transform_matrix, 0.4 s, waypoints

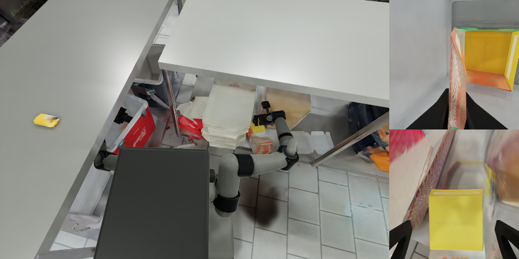R 496 -425 334, 42 18 -89, 19 -98 -11, 89. L 502 442 337, 30 -22 -93, -85 38 -37, 12. Camera -170 -43 1449, 47 3 -88, 3 -100 -2
right matrix: 0.885 0.191 0.425 0.496 0.123 -0.976 0.181 -0.425 0.449 -0.108 -0.887 0.334; gripper: 0.089
left matrix: -0.435 -0.848 0.302 0.502 -0.897 0.382 -0.221 0.442 0.072 -0.367 -0.927 0.337; gripper: 0.012

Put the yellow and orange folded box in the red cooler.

right matrix: 0.865 0.204 0.459 0.490 0.131 -0.974 0.185 -0.424 0.485 -0.099 -0.869 0.315; gripper: 0.090
left matrix: -0.444 -0.853 0.273 0.497 -0.894 0.405 -0.191 0.446 0.052 -0.329 -0.943 0.331; gripper: 0.062
